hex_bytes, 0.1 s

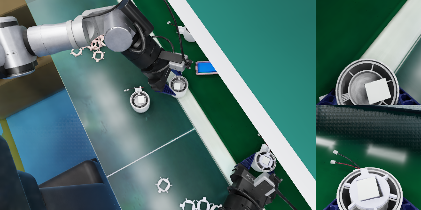R 316 714 46, 59 32 74, 78 0 -62, 60. L 65 704 290, 63 73 -27, -39 0 -92, 61. Camera 745, 0 95 30, 100 0 0

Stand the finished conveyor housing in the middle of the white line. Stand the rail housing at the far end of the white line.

85C7FF7E280080080078B800800800800800800794
